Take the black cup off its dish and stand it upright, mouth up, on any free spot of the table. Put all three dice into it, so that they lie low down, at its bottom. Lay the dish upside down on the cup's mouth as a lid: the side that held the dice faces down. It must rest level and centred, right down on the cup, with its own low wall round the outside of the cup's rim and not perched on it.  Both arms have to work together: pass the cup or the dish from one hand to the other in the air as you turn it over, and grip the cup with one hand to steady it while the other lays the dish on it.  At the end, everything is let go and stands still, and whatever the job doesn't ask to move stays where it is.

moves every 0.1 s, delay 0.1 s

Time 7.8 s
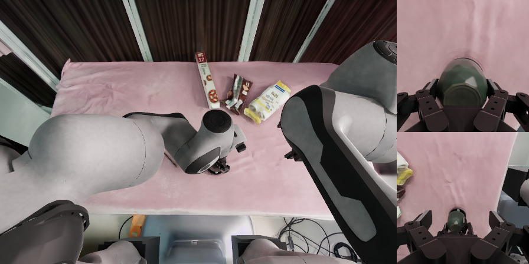C566 R557643306481598498506499400085e556555190 L514696309508600500541496409068e444557253

R479507528499500527500 L489473510509506476490
R480507529499501526500 L489478510508506478490
R487505524500501519500 L492483507508506483490
R488505524500500518500 L495482508508506482490
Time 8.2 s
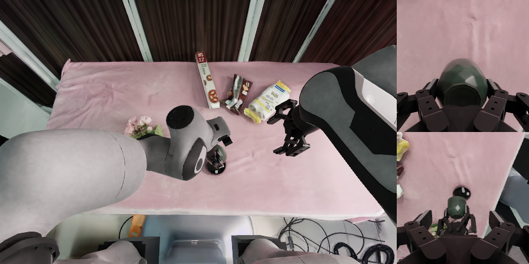C566 R550645310457590497506500400085e561552198 L512689313531595503537491407068e440554246

R486504524500500520500 L497481509508506482490
R489502521500500516500 L500483508507506485490
R489503521499500518500 L501480510508506482490
R487503522499500521500 L505476512507507478490
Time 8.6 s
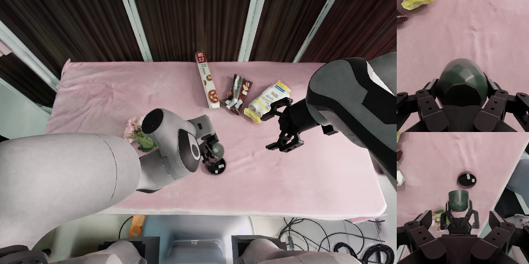C566 R546647314443582498505500400085e563551206 L509686315547588508532492406068e439553243

R483503524499500525500 L507472514508508474490
R484505525499500526500 L506469518509508472490
R484507526499500526500 L506468520509508471490
R485508528499500525500 L505468521509507471490
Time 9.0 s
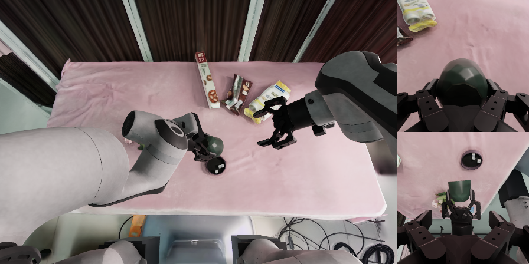C566 R539648318423564497504500400085e563550217 L508681319569572509523490403068e436552242

R485509529499500525500 L505468521509507471490
R485509529500500525500 L505469520509506470490
R486510530500500525500 L506470520509506470490
R486511530500501525500 L506472521509506469490
